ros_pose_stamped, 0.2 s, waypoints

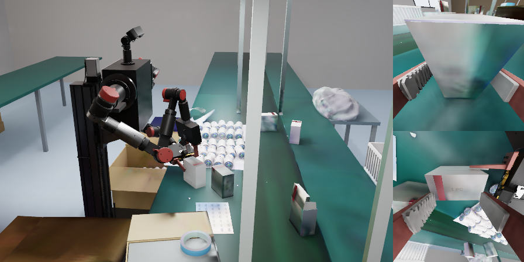R 331 -141 167, 15 13 -98, -64 77 1, 61. L 315 -99 67, 60 -72 -34, -77 -64 0, 70. Camera 530 -1771 871, -10 93 -34, 99 11 0
right_pose: {position: {x: 0.3308, y: -0.1408, z: 0.1668}, orientation: {x: -0.337, y: 0.936, z: 0.037, w: 0.093}}
right_gripper: {position: 0.0609}
left_pose: {position: {x: 0.3145, y: -0.0985, z: 0.0675}, orientation: {x: 0.742, y: -0.347, z: 0.520, w: 0.245}}
left_gripper: {position: 0.0700}

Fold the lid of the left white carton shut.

right_pose: {position: {x: 0.3315, y: -0.1429, z: 0.1652}, orientation: {x: -0.337, y: 0.936, z: 0.037, w: 0.094}}
right_gripper: {position: 0.0615}
left_pose: {position: {x: 0.3088, y: -0.0918, z: 0.0711}, orientation: {x: 0.742, y: -0.349, z: 0.518, w: 0.246}}
left_gripper: {position: 0.0696}
